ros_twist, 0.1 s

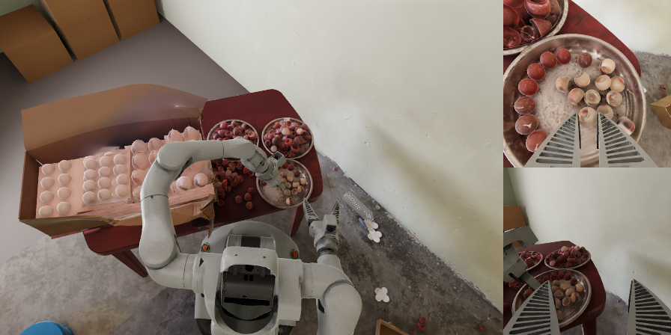R 360 -268 202, 94 -2 -35, -3 -100 0, 119. L 499 -118 50, 14 -38 -91, -66 -72 20, 27. Camera -152 -1 1328, 50 1 -87, 7 -100 2

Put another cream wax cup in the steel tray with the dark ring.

right_twist: {linear: {x: 0.000, y: 0.000, z: 0.000}, angular: {x: 0.00, y: 0.00, z: 0.00}}
right_gripper: {position: 0.119}
left_twist: {linear: {x: -0.004, y: -0.005, z: -0.029}, angular: {x: 0.00, y: 0.00, z: 0.00}}
left_gripper: {position: 0.023}
